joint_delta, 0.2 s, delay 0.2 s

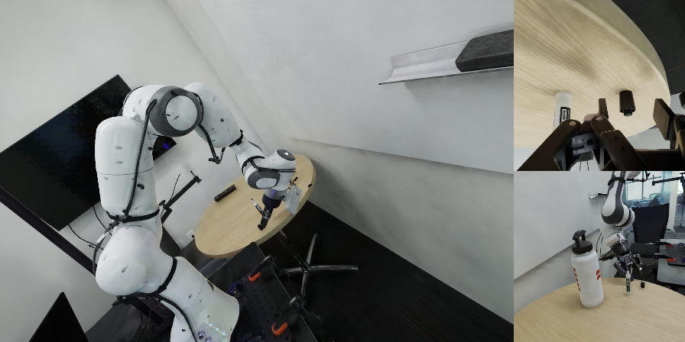R joints -7 37 32 -134 33 138 -145, 290 305 35, -56 45 -70, -65 -76 3, 48. Camera 261 -606 593, 13 92 -36, 77 -32 -55

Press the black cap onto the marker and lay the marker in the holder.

R493509525477515545481501
